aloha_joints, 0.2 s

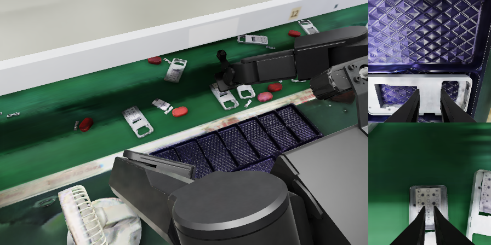R joints -69 22 100 -70 -104 -47 21, 598 -142 38, 55 1 -84, 1 -100 0, 11. L joints 46 -12 -123 126 32 38 -82, 96 -5 19, 1 -12 -99, -100 0 -1, 26. Camera -59 288 747, 59 -25 -77, -39 -92 0
[0.802, -0.215, -2.147, 2.200, 0.554, 0.655, -1.429, 0.26, -1.200, 0.383, 1.752, -1.224, -1.822, -0.814, 0.372, 0.11]

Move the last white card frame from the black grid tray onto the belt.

[0.800, -0.218, -2.151, 2.203, 0.552, 0.657, -1.427, 0.15, -1.187, 0.376, 1.750, -1.206, -1.823, -0.806, 0.364, 0.14]
